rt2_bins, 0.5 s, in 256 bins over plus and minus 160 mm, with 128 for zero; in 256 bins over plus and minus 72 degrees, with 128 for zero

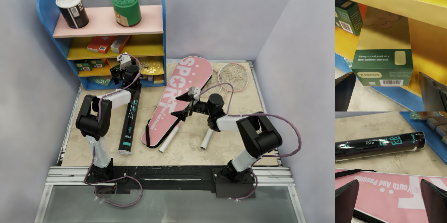R 306 -25 168, 27 96 -1, 96 -27 2, 85. L 520 266 178, 83 54 -13, 55 -84 -2, 85. Camera -166 10 954, 49 0 -87, 1 -100 0

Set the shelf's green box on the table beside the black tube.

0 128 128 128 128 128 128 0 137 134 127 128 128 128 0
